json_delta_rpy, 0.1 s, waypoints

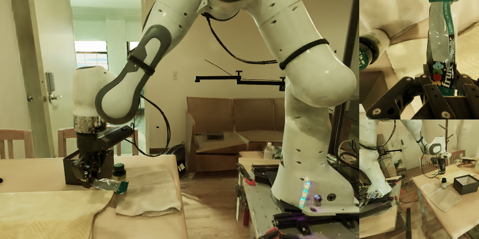R 621 66 109, 9 -2 -100, 10 99 -1, 35. Camera 255 613 447, 16 -96 -23, -99 -16 0

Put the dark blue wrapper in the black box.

{"arm": {"position": {"x": 22.1, "y": -26.0, "z": 32.6}, "rotation": {"roll": 1.1, "pitch": 1.6, "yaw": 0.6}, "grip": 0.00}}
